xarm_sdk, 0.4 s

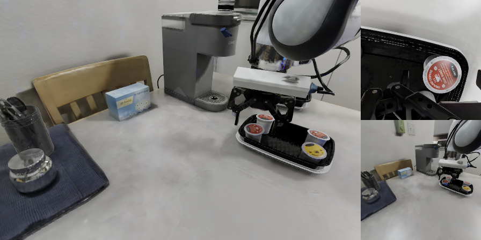R 532 -49 55, 0 0 -100, 97 25 0, 88. Camera 396 412 357, 55 -65 -53, -76 -65 0
arm.set_servo_cartesian([532.3, -49.3, 54.5, 180.0, 0.0, 104.5])
arm.set_gripper_position(850)

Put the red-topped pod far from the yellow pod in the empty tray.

arm.set_servo_cartesian([532.5, -49.0, 54.8, 180.0, -0.1, 104.5])
arm.set_gripper_position(420)
